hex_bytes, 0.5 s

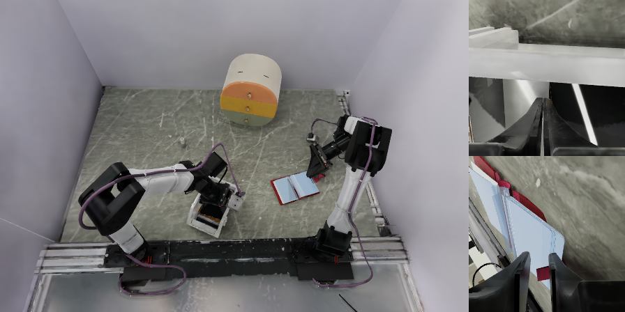R 333 917 476, -75 61 -27, 57 80 19, 19. L -18 916 354, 50 86 -9, -37 11 -92, 0. Camera 938, 4 86 51, 100 -4 0

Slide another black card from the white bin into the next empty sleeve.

800800800800800800C9C8078597FB7907F17B9FFF
